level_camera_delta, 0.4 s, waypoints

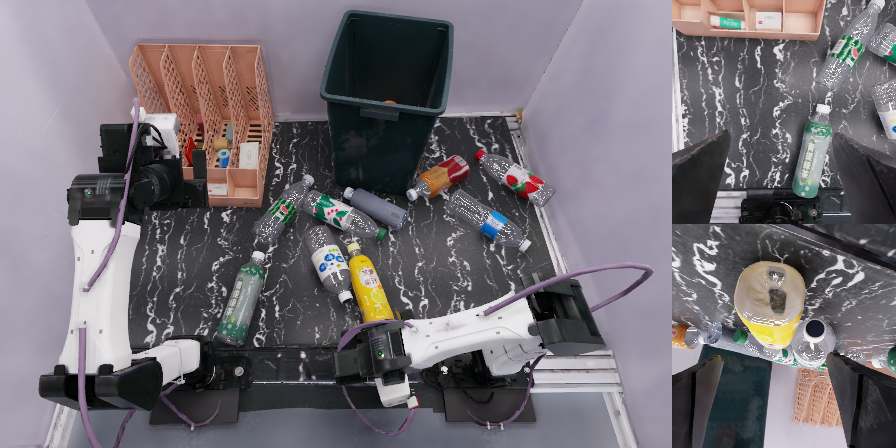R 85 850 259, 5 90 43, -95 18 -27, 88. L -295 632 443, -1 71 70, 100 0 1, 88. Camera 947, 0 86 51, 100 0 0

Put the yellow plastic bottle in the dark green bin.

R509566530501498498501 L500500500500500500501
